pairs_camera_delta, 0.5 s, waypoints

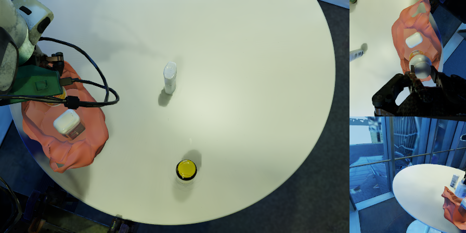R -280 -75 848, 0 27 96, -98 18 -5, 39. Camera 1025, 0 -27 -96

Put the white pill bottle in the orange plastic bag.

position x=+1 y=+14 z=+65 rotation rx=+0.5 ry=-0.1 rz=-0.4 grip=-39
